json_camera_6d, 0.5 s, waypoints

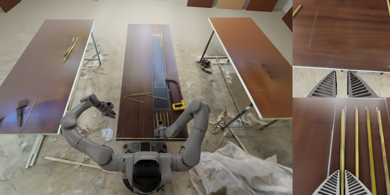R 114 321 1438, -4 20 98, 100 -3 5, 8. L -304 178 1458, 41 50 77, 8 81 -57, 25. Camera 1380, 2 -57 -82
{"right": {"position": [0.114, 0.321, 1.438], "rotation": [-0.043, -0.980, 0.196, 0.998, -0.034, 0.050], "gripper": 0.008}, "left": {"position": [-0.304, 0.178, 1.458], "rotation": [0.910, -0.294, -0.291, 0.079, 0.815, -0.574], "gripper": 0.025}}

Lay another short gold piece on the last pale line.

{"right": {"position": [0.115, 0.317, 1.437], "rotation": [-0.007, -0.983, 0.185, 1.000, -0.002, 0.027], "gripper": 0.000}, "left": {"position": [-0.304, 0.178, 1.459], "rotation": [0.914, -0.284, -0.288, 0.077, 0.821, -0.566], "gripper": 0.026}}
